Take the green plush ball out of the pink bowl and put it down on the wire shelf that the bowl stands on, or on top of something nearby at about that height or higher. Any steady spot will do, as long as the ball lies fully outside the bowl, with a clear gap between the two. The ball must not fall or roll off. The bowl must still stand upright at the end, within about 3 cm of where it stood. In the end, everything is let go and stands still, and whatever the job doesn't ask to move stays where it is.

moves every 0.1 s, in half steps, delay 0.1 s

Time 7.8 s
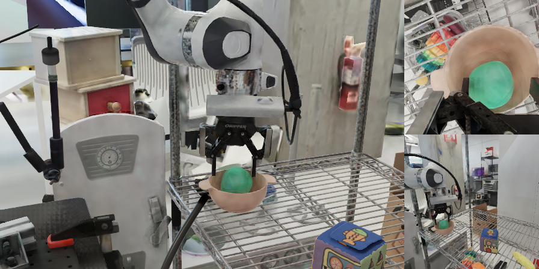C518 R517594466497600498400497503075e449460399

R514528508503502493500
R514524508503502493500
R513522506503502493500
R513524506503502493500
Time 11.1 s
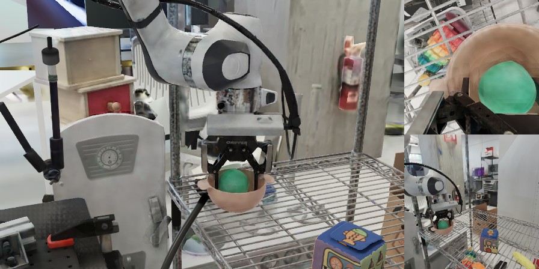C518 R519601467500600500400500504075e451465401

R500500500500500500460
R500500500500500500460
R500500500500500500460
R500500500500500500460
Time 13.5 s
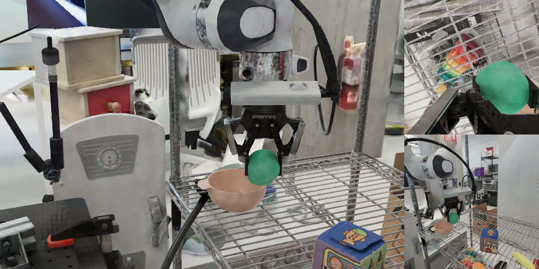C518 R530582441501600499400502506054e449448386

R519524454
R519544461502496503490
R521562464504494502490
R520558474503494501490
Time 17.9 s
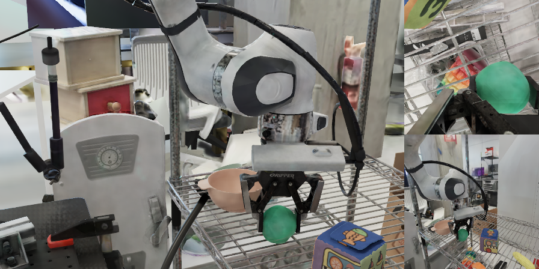C518 R535603431500600499400500504069e458461385

R500498500502500499519
R498500501502500499511
R498500501
hold
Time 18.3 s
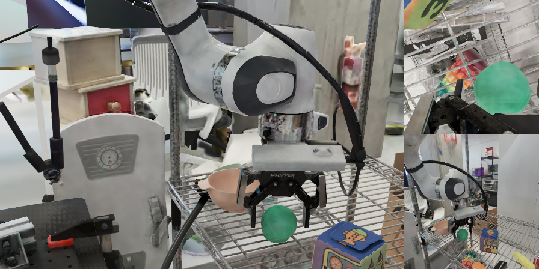C518 R535602431500600499400500504088e458461385

hold
hold
hold
hold
hold
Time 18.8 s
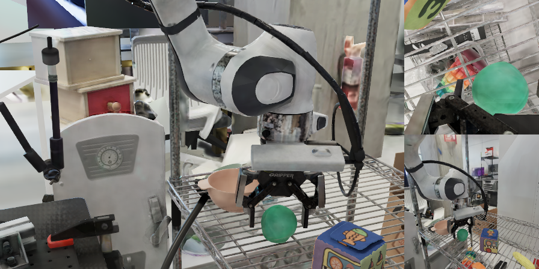C518 R534602431500600500400500504088e458460385

hold
R501458502
R501416502
R500372500
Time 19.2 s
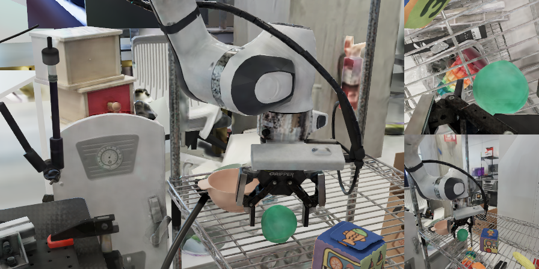C518 R535599432501600501400501504088e456457384

R494344494
R487380489496500505500
R481428488496500505500
R479476489495500508500
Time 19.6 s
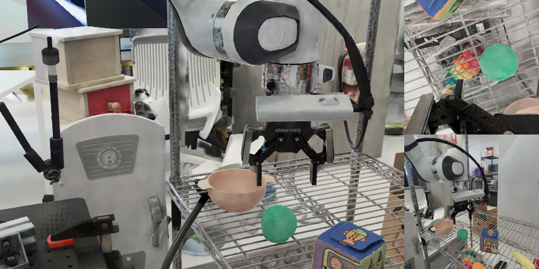C518 R537579432503600502400503504088e451449382

R482504490495500508500
R489512493497500507500
R494508494497500507500
R499504498
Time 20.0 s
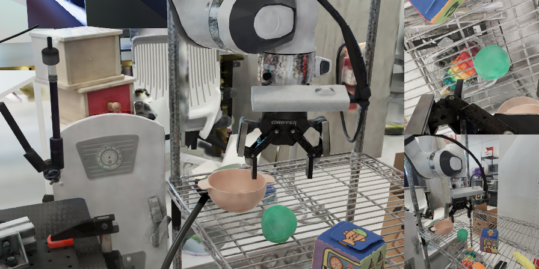C518 R534580431501600500400501504088e450446381

R503502501
R508502505
R510500506
R510502506
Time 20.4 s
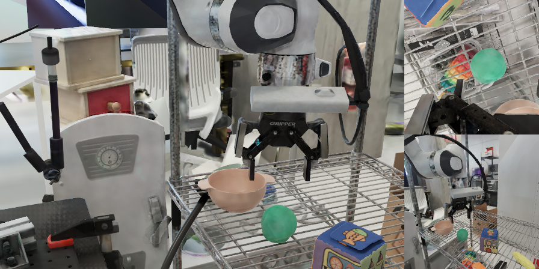C518 R534580430500600500400500504088e450446381

R508504505
R505506504
R501504502
R500502500
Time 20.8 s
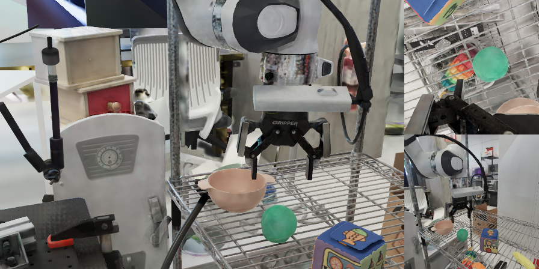C518 R535580431499600500400499504088e450447381

hold
hold
hold
hold
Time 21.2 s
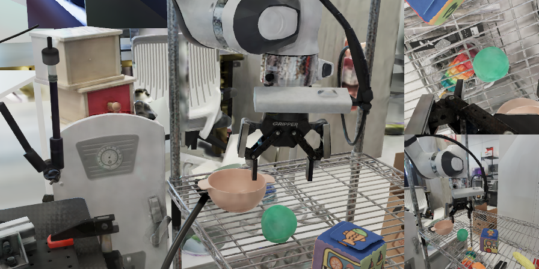C518 R535580431499600500400499504088e451447381

hold
hold
hold
hold
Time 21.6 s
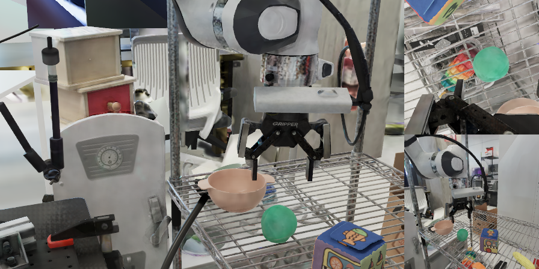C518 R535580431499600500400499504088e451447381

hold
hold
hold
hold
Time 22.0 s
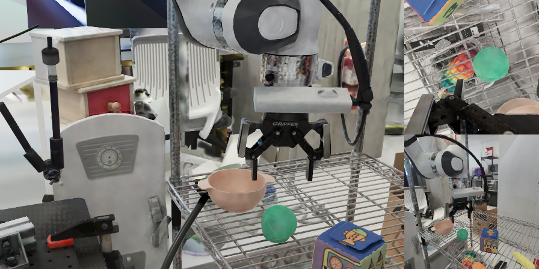C518 R535580431499600500400499504088e451447381

done
